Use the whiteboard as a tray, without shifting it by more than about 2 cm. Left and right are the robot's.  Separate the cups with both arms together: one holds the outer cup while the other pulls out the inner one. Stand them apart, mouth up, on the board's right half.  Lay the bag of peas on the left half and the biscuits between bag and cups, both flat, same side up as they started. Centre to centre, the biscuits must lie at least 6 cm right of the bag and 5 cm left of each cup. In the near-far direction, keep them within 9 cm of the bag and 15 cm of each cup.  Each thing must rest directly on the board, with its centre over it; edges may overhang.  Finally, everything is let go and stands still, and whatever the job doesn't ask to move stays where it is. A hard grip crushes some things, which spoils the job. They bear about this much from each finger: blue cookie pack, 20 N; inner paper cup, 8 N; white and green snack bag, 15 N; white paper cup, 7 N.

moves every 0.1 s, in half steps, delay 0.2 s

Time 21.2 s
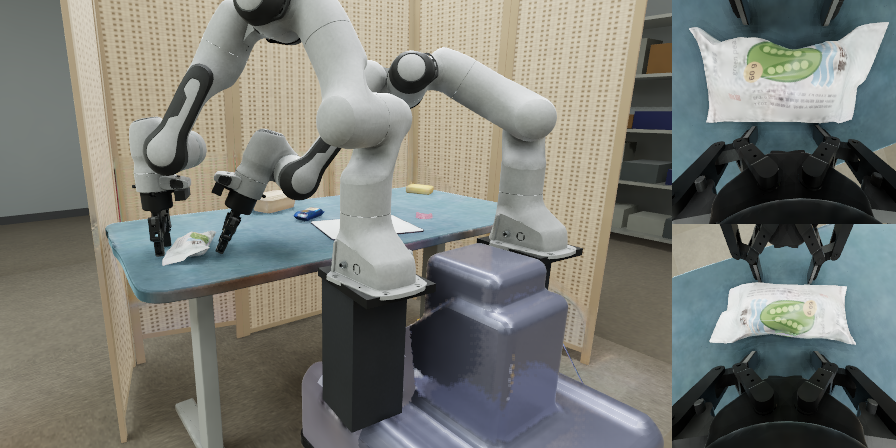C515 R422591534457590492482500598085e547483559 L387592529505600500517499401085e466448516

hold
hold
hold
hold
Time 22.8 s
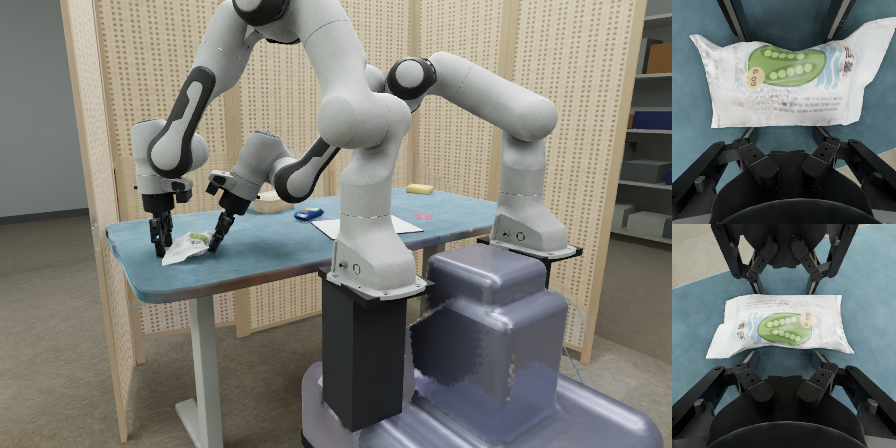C515 R416591534454589494484499599085e546487558 L388593530503600501515501401085e466448516

R487500495 L544492503
R491498496 L545492501
R493498497 L545492501499498494500
R493496497 L545492501499498494500
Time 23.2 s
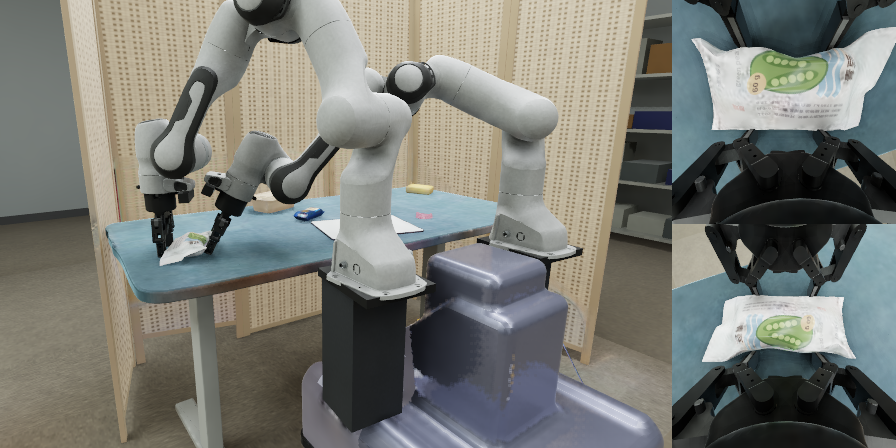C515 R415592534455589494485499599085e545490557 L388593530502600502515501401085e467448516

R493496497 L543492500499498494500
R493496497 L543494500499498494500
R493496497 L543494500499498494500
R493496497 L543494500499498494500
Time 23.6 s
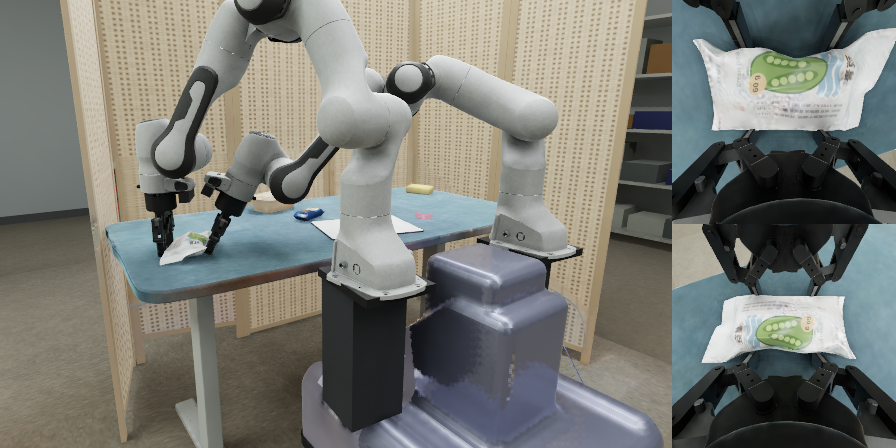C515 R415592534455589494485499599085e545490557 L389593530501600502516502401085e467448516

R493496497498498498500 L543494500499496494500
R493496497498502498500 L543494500499492494500
R493496497 L543496500499494494500
R493496497 L540496502499494494500
R493496497 L540496502499496494500
R493496497 L540496502499496494500
R493496497 L540496502499496494500
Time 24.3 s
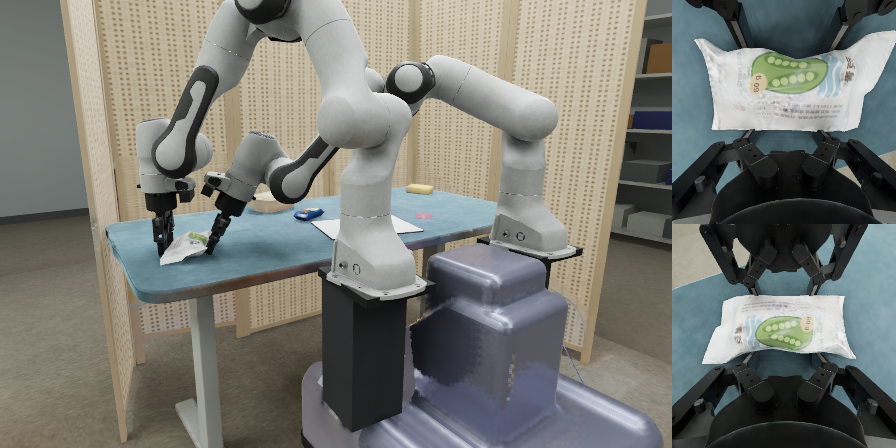C515 R415592534455589495485499599085e545489557 L389593530501600502517502402085e468447515

R493496497 L540496502499496494500
R493496497 L540496502499496494500
R493496497 L540496502499496494500
R493486497 L540490502499496494500
R493478497 L540486502499496494500
R493466497 L540476502499496494500
R493454497 L540468502497496493500
R493444495 L541460500497496493500
R495436493 L543454498498496491500
R498436491 L545454497498496489500
R500438490 L550456495496496489500
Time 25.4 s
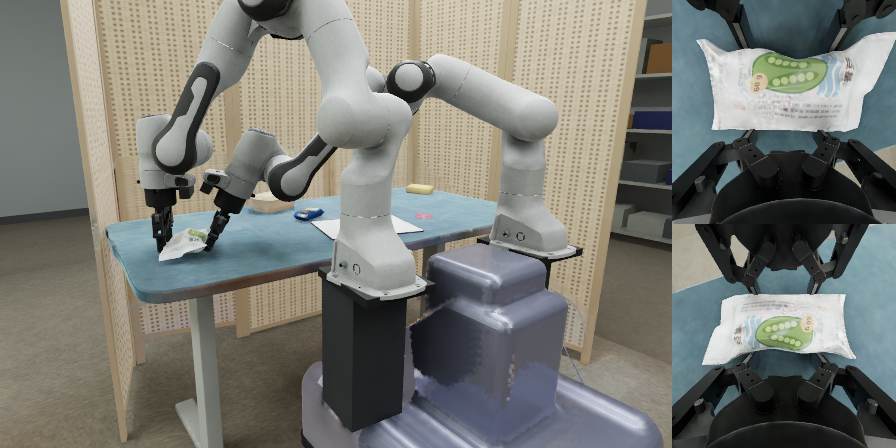C515 R414589534455589495486498599085e546488557 L388589531499600503517503402085e469445515

R504446491 L552466496496498489500
R506454491494500497500 L554474496496498487500
R508464491494500497500 L556484497496498487500
R508470491493500497500 L556492495494498487500
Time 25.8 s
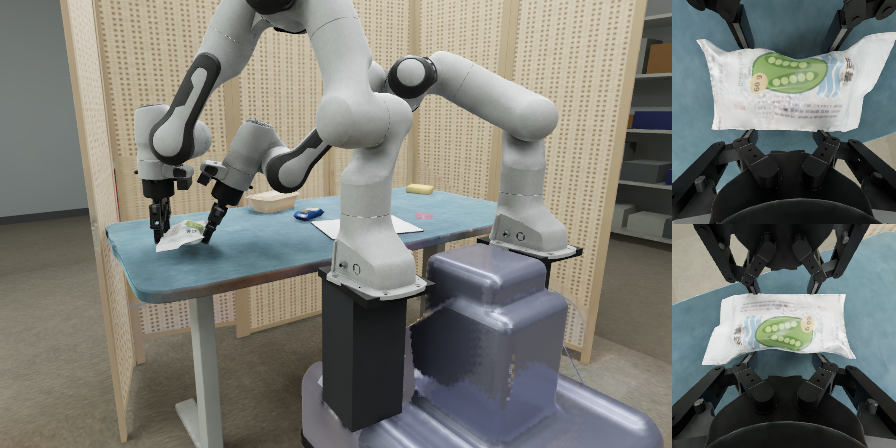C515 R413584534455589496486497599085e546486556 L387584531498600503517504402085e472443513

R508472491493500497500 L556496495494498487500
R508474491493500497500 L556496497494496487500
R506472491494500497500 L556496497494496487500
R506472491494500497500 L554496496494496487500
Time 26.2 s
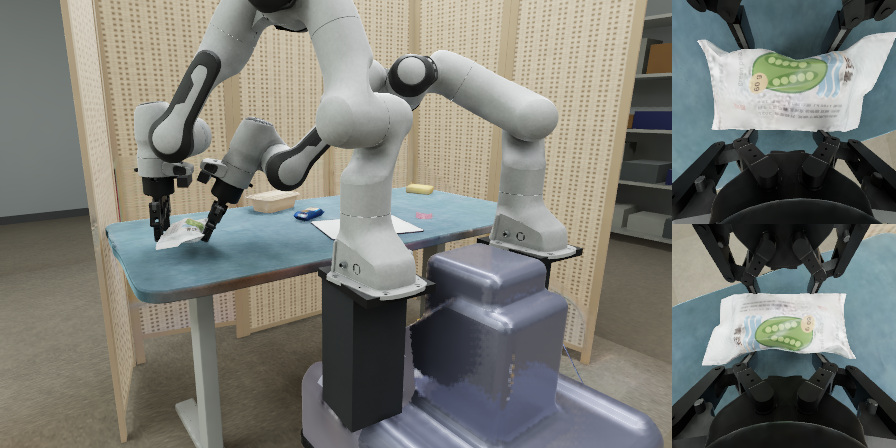C515 R413583534455589496486497599085e546485556 L387583530499600503517503402085e472442513

R506472491494500497500 L554496496496498487500
R506472491494500499500 L554496496496498487500
R518470500494498499500 L569496503496498487500
R533468507494498499500 L581496512496498487500
R555468521494496499500 L603494524496496487500
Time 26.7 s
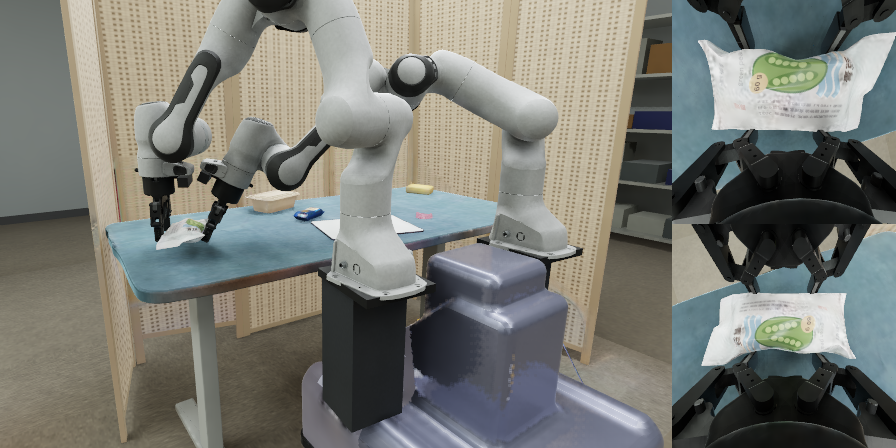C515 R414583534456590496486497599085e547484557 L387583531499600503517503402085e473442513

R571466532494496501500 L620494534496496489500
R594466543494494501500 L642494544496494489500
R610464550493492503500 L659494549496492491500
R627462557495492503500 L676494557498492491500
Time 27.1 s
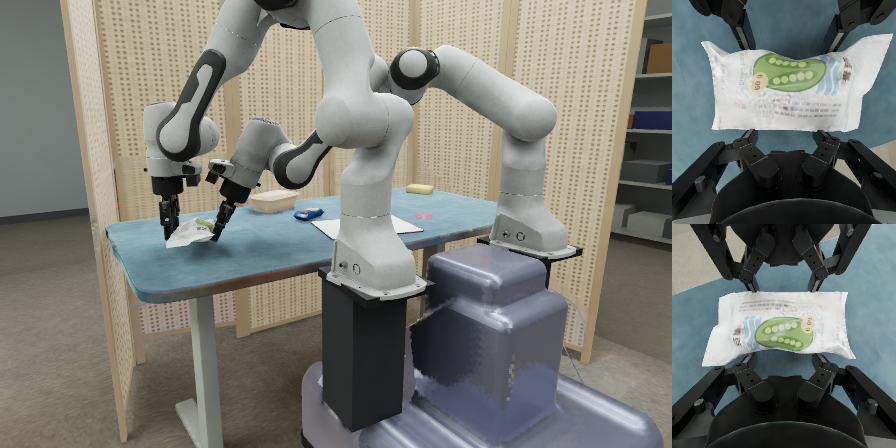C515 R421584539457590496486498599085e549478561 L395583535500600503518503402085e476440513

R637460559495490503500 L686494559498492491500
R643460560497490504500 L692492560498492491500
R643458559497490504500 L694492558498490491500
R643458559497490504500 L692492558498490491500
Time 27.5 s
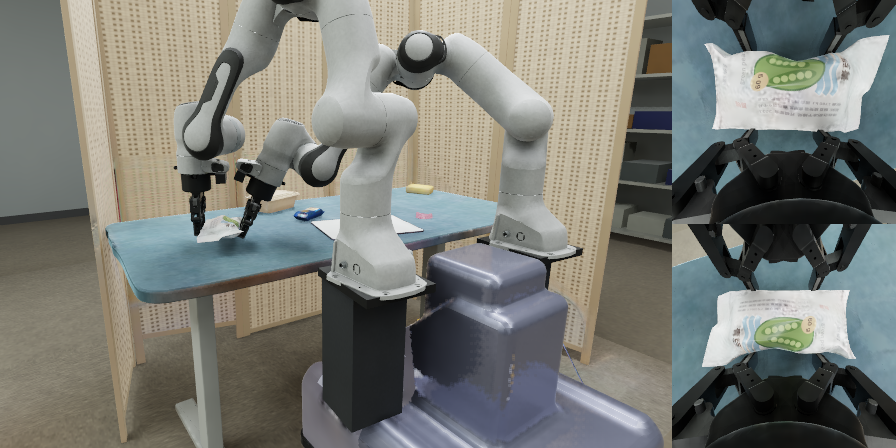C515 R439585550458590494483499599085e557467569 L413583546500600502520502402085e484436514

R642458556497492504500 L691492556498490491500
R638458555499492506500 L687494555497492493500
R634458555499492506500 L685494554497492493500
R632458554499490506500 L681494554497492493500
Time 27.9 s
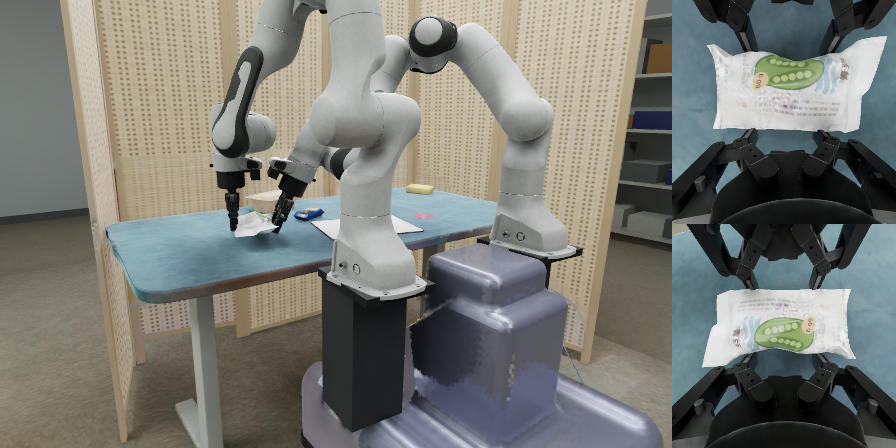C515 R462585563459591492481500598085e568456577 L436583558502600503523502403085e493432513

R630458556499490506500 L679494555497490495500
R626460555498490508500 L676494557497490495500
R624462555498492508500 L674494556496492497500
R622464554498492508500 L672494556496492497500
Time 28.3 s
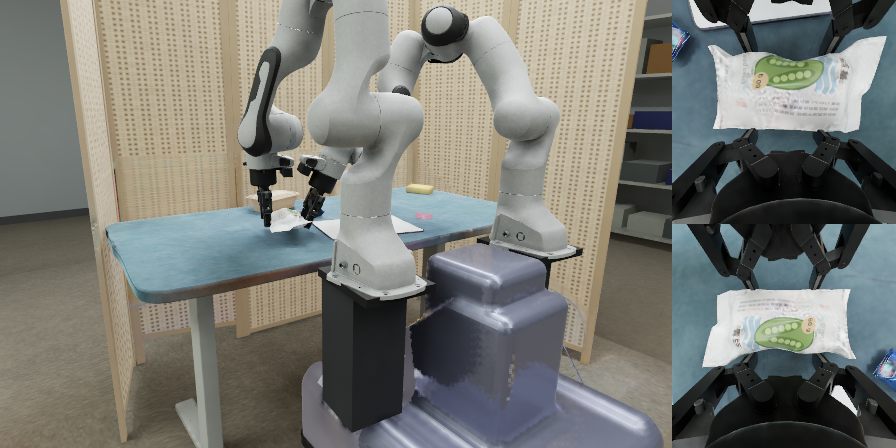C515 R483584574460591490478501597085e580449584 L457582568503600503526502404085e500431513

R620466554500492508500 L669494555496492499500
R610472550500492508500 L659502551496492499500
R601482546500492508500 L652508548496492499500
R570504528501492506500 L620532534496494499500
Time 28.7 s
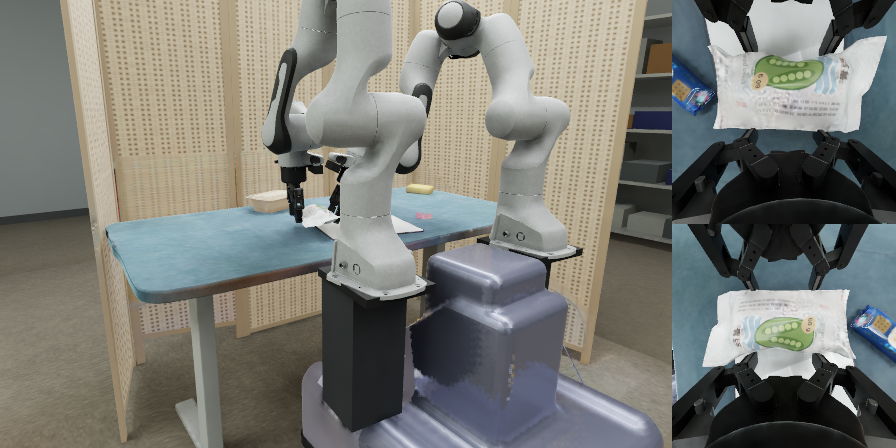C515 R501583584459591489476501597085e591446591 L475582577503600503528502404085e505430514

R542526514501494506500 L590554520496494499500
R510532500501496506500 L560564508
R491534492501496506500 L539568499494496499500
R480522490501496506500 L529552498494498499500
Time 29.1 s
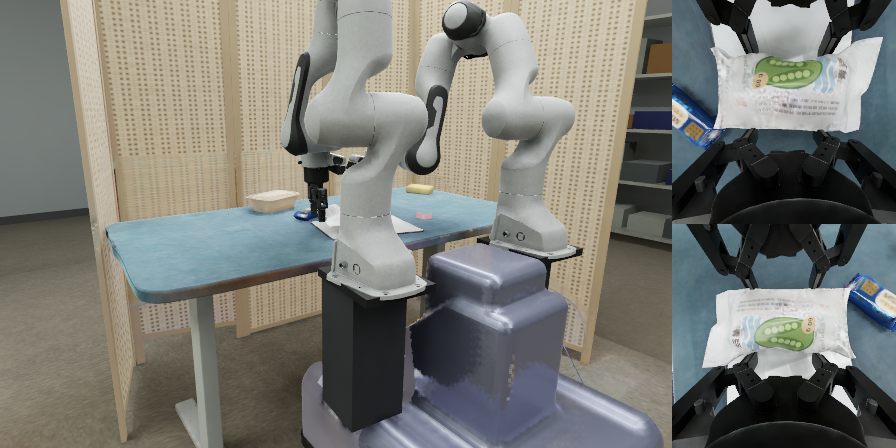C515 R513587590459590488474501597085e596446594 L488585582503600504530503405085e507431518

R475510493501496506500 L524534503
R474500497501498504500 L523518509
R476496499 L524510511
R478496500 L524506511
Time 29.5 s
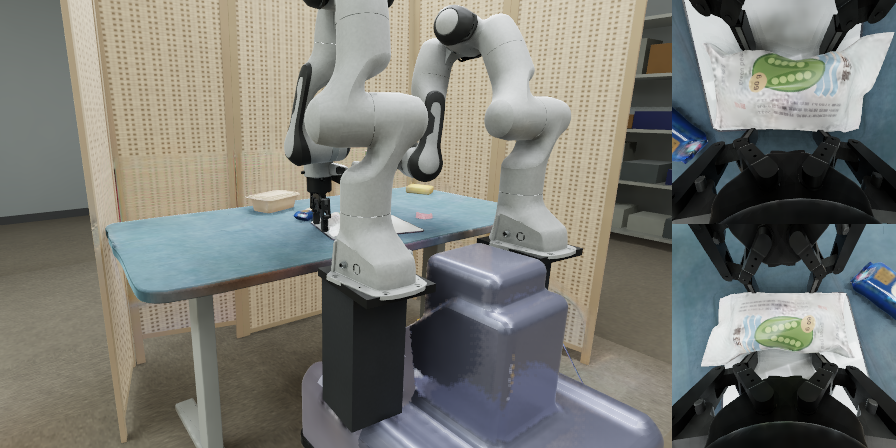C515 R514591588459590488473501596085e592447593 L489591581503600502530501405085e507434523

R478496498 L525506509
R478496498 L525506509
R478496498 L525508509
R495494503501496504500 L511506504
R513494509501494504500 L500504502
R530490514501494504500 L488500498
R546488517501496504500 L478498496
R560478516 L475486493
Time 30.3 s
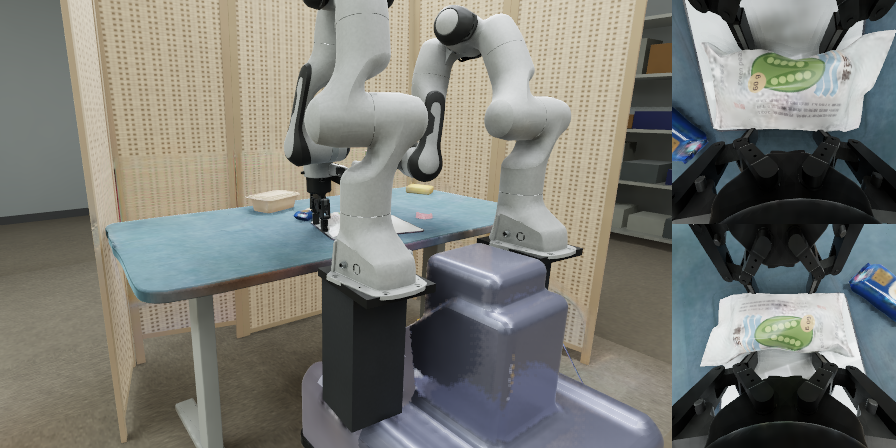C515 R514590590458590488473500596085e594447595 L488591581503600502531501405085e506434523

R571468510 L477472493
R565448511500512498500 L484454499
R558434517501530494500 L489436504
R547420530502552488500 L489418514498500500500
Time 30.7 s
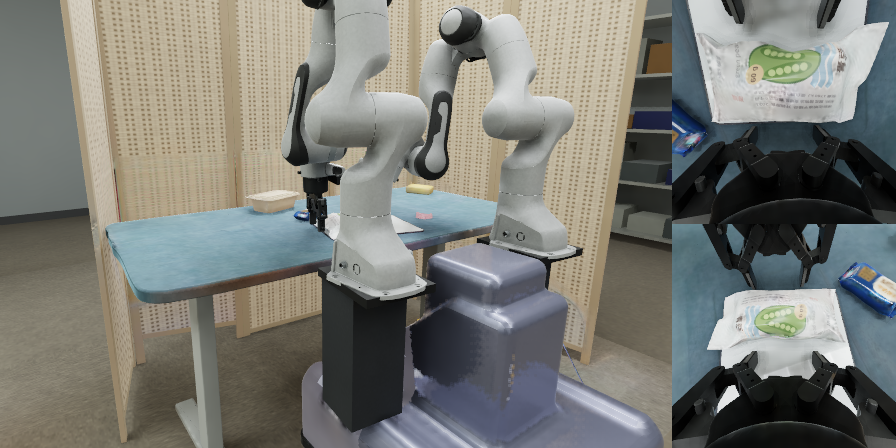C515 R519587594455588487474501597085e599445595 L486590580503600502532501405085e506433521

R540410536503566484500 L488406522498496500500
R534414556503578482500 L486416542498482502500
R535424572504586478500 L485430556496468501500
R529442589502590478500 L483456574495456503500
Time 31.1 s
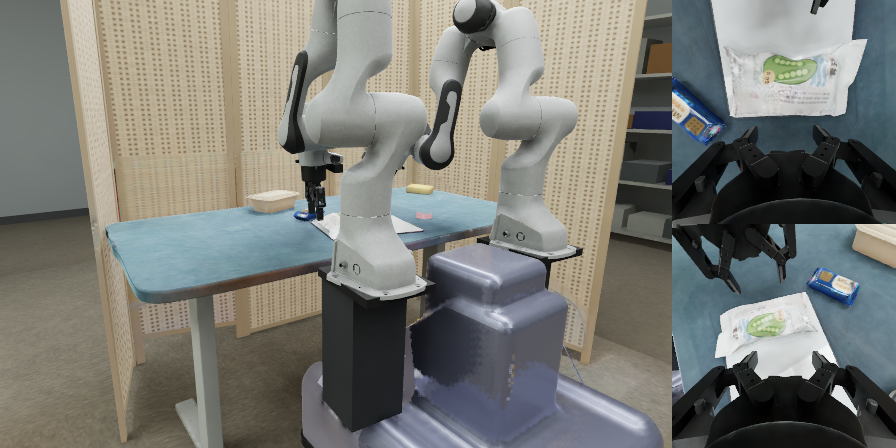C515 R520575600453588498503504600085e606438588 L485579584504600503533502406085e507430515

R521456600500592478500 L481478588493448503500
R512462618498588477500 L477494599491442502500
R499462632496584479500 L473506607491438502500
R503462631496546477500 L468514612489436504500
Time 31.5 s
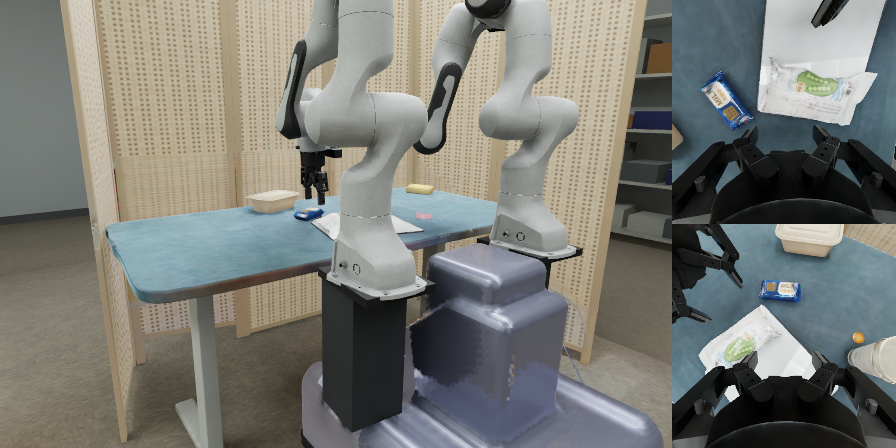C515 R520566616463591517547503588085e608431576 L484572596504600505554503416085e508430514

R511474598494518478500 L472516582489454504500
R522476596492484476500 L471516584489454504500
R534486576490452476500 L469518584491450504500
R540490567489428475500 L468518594491444504500
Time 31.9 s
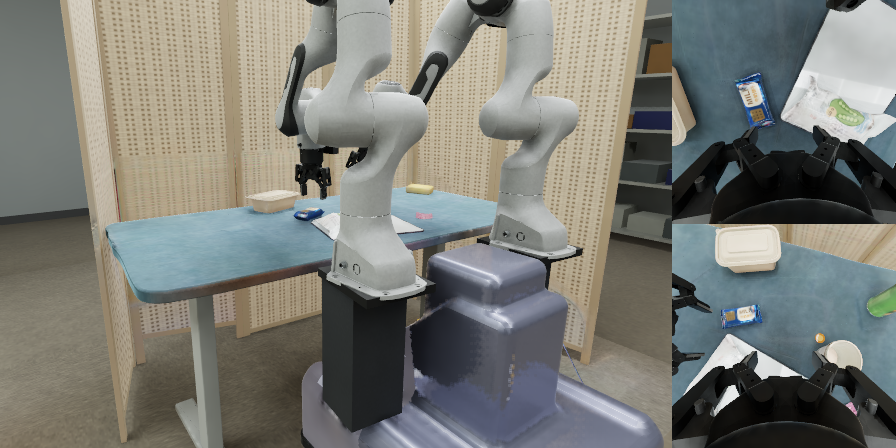C515 R519557637475594523561496579085e609431575 L482573611503600504576501435085e507435524

R543496551486414479500 L471536584491452504500
R541498539485406483500 L476556569491462504500
R543498531485404493500 L481564543493476505500
R546496525483402503500 L485564526493484503500
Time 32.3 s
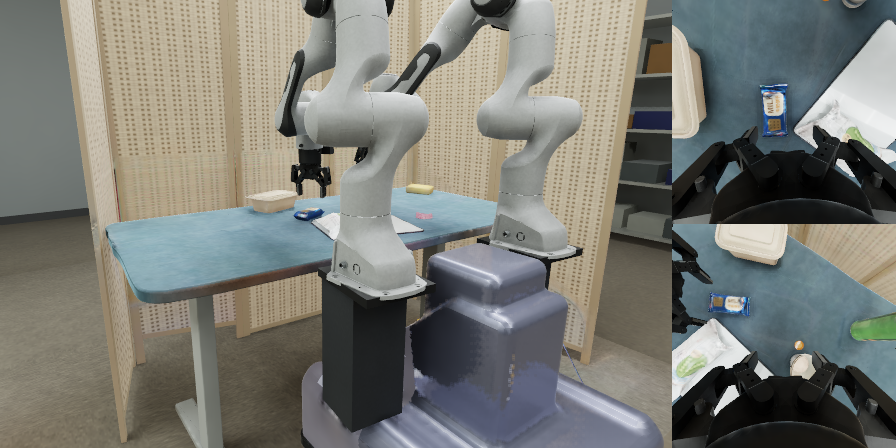C515 R524554648479597515531492595085e615432579 L479575621501600504588501452085e506439532

R557494523481408523500 L485544515495490503500
R567492521478414539500 L485522515497492504500
R573494514474432560500 L485508515499494504500
R572494506471448578500e738624587 L487500516501494504500
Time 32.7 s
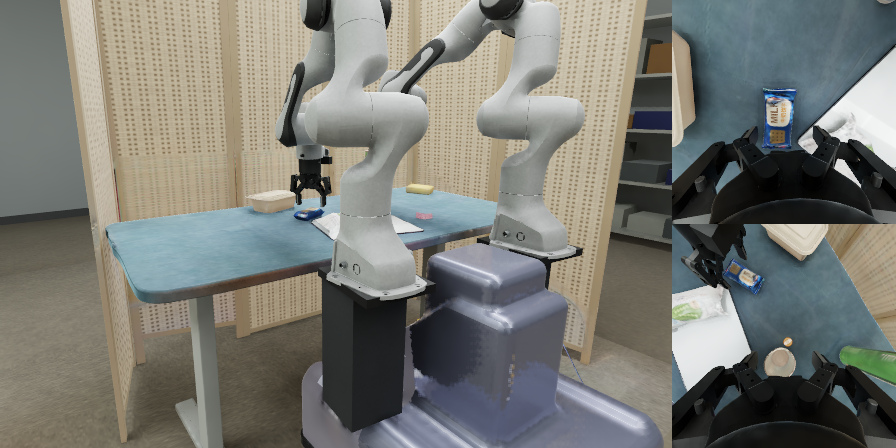C515 R533551656473596501489496599085e628436587 L479583622501600501589499455085e506444538

R562504496466460591500e754668586 L487500514500494502500
R550510485462468601500 L488500510500494502500
R527538477461472606500 L490502508
R509560475462474609500 L493504505
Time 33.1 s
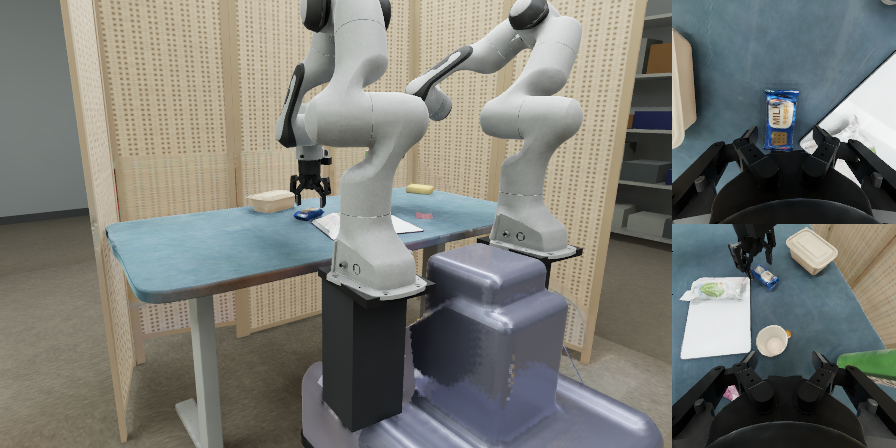C515 R551555663443580481470501595085e658455598 L478583623501600501590500457085e506445539

R485580473467476595500 L498504502
R467588471471478584500
R458570475479482567500e545730529
R460552484486486552500e521688516
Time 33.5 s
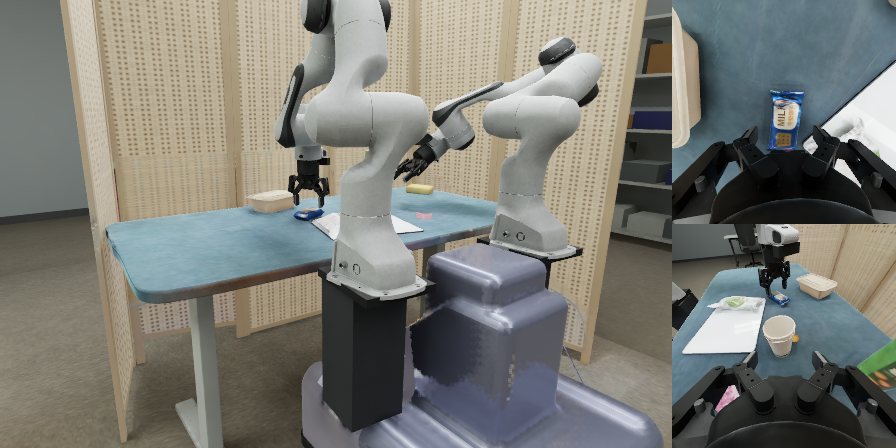C515 R556569662422553467463503593085e676481604 L477584624500600501591501458085e506445539

R469518492493488535500 L500496498
R479494494499490524500 L501496496
R487478493503490517500 L500496498
R492472490506490511500 L500498498
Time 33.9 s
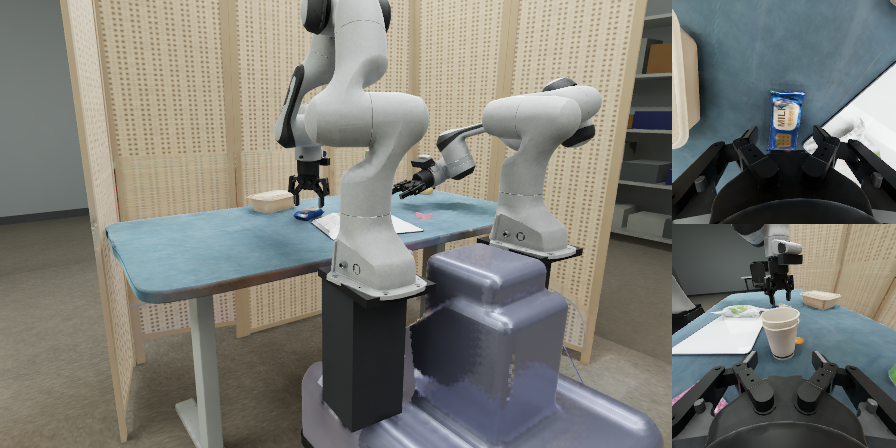C515 R552580661414535462461504592085e680504607 L477584624500600501591500458085e506445540

R494468487506490509500 L500498498
R495468485506490509500
R496474487505492507500
R500484490503496505500
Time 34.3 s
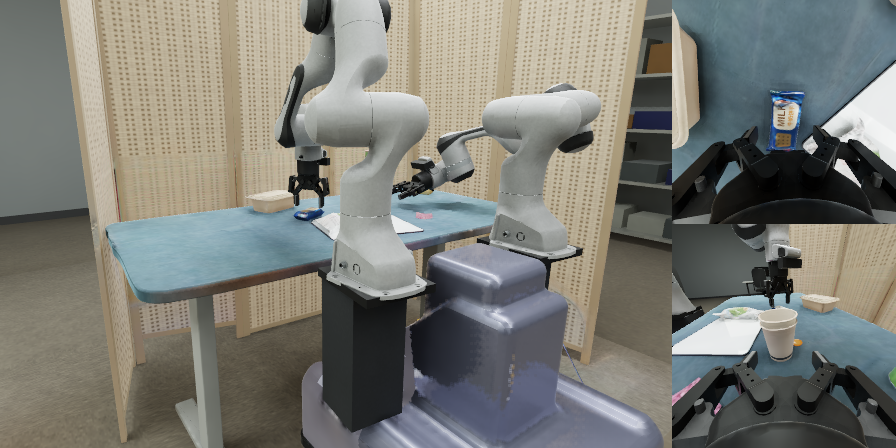C515 R551578661414533461459502591085e680507608 L477584624500600501591500458085e506445540

R502492492
R503498494
R503498494
R503498494
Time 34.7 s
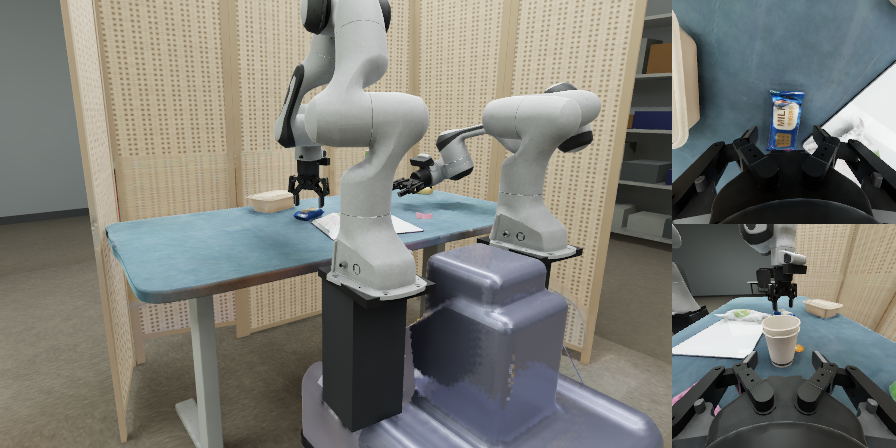C515 R550576660415532459457499590085e680506607 L477584624500600501591500458085e506445540

R503498496
hold
hold
hold
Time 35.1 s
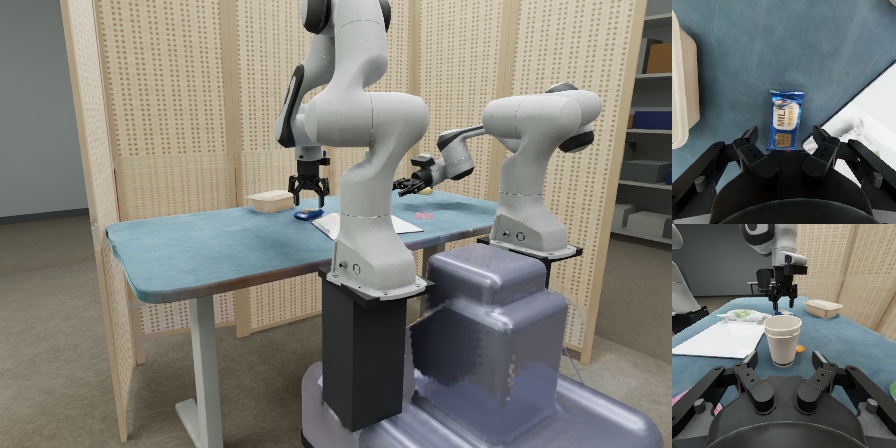C515 R551576659414532459457499590085e680506607 L477584624500600501591500458085e506445540

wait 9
R481506492 L500508498500504500500
R466512485 L501516496500506500500
R444518473 L501524496500510500500
R430526464 L498532498500514500500
R424532461 L498538500502514500500
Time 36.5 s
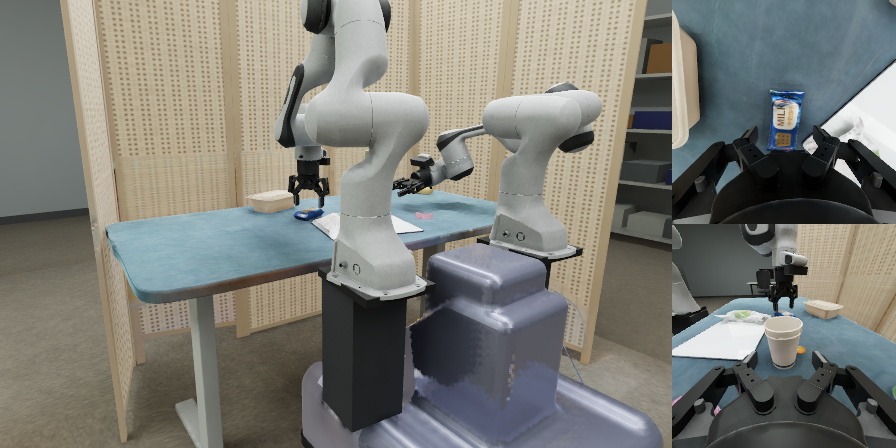C515 R548576658414532459457499590085e679507608 L477584623500600500590500457085e506446540

R424532461 L497544504502514500500
R439528468 L497542507504512503500
R452524476e479530514 L496540509504512503500
R472518486e489524506 L498532512504510503500
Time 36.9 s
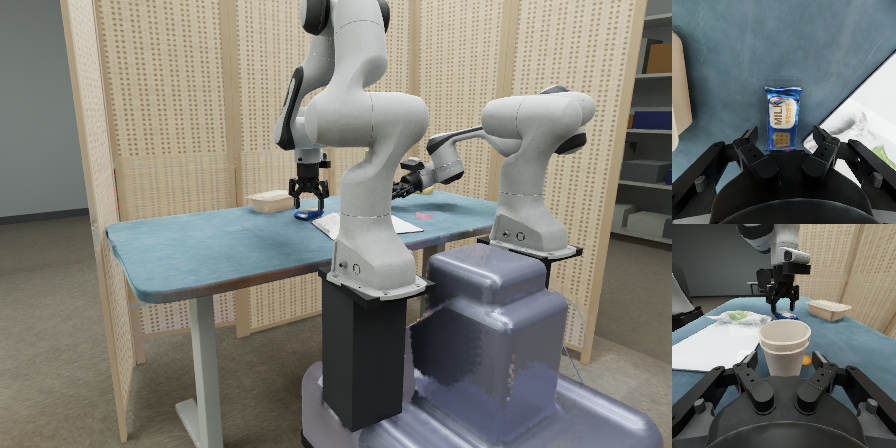C515 R536580651414531459456499590085e675509611 L477587622501600499588499452085e505447541

R489514496 L497526514504508503500
R498514500 L497520514506506503500
R500512500 L495516515506506503500
R500512500 L495516515506504503500
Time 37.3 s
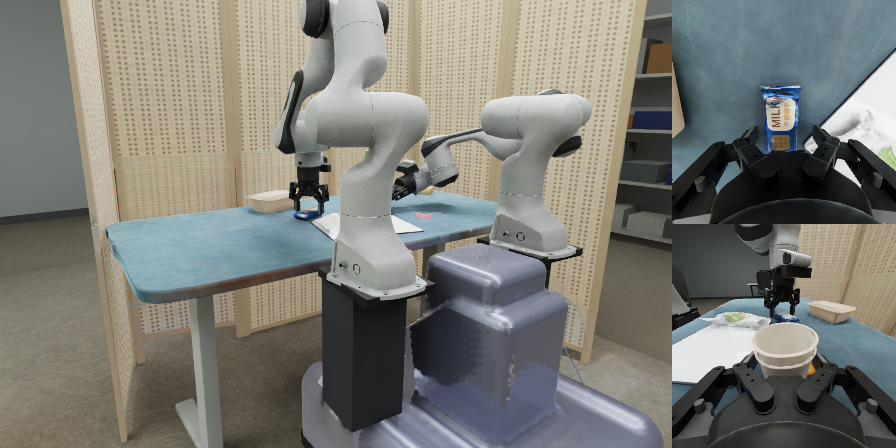C515 R534580650414530459457499590085e674511612 L478589622501600499587499451085e505447542

R500512500 L495516513504504501500
R500510500 L496516509
R500506500 L497512507
L497508507
